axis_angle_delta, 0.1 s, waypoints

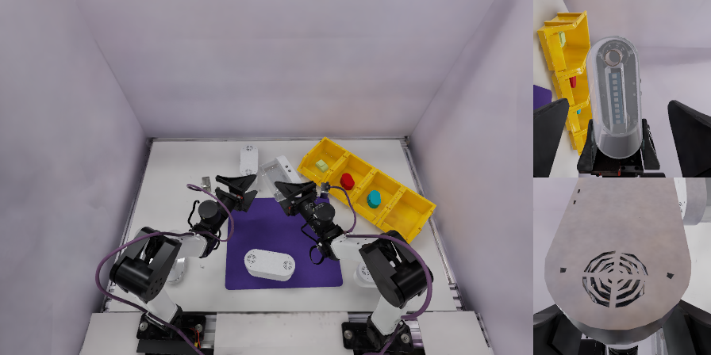R 395 -8 186, 83 56 -2, -2 -1 -100, 62. L 408 84 187, 89 -45 -1, 1 0 100, 93. Camera -83 6 989, 55 3 -84, 4 -100 -1

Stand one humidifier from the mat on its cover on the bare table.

right rotation: -0.58 0.66 0.48 0.7; gripper: 2.2
left position: 0.9 -1.5 -0.3; rotation: 0.78 0.53 -0.34 1.4; gripper: 9.4
